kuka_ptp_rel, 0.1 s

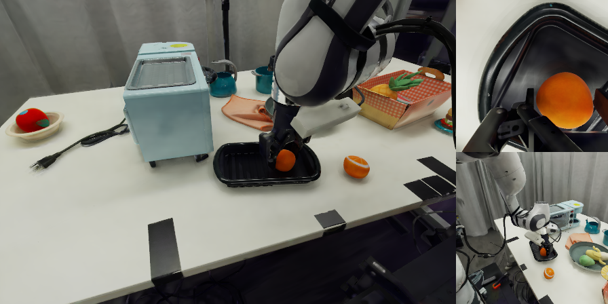R joints 13 19 -1 -139 0 159 8, 480 100 24, 0 -1 -100, -8 100 -1, 67. Camera 147 387 388, 73 -30 -62, -41 -91 -3

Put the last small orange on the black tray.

PTP_REL {A1 -0.17, A2 -0.63, A3 0.12, A4 -0.18, A5 -0.13, A6 -0.45, A7 0.06}
GRIP(66.3)
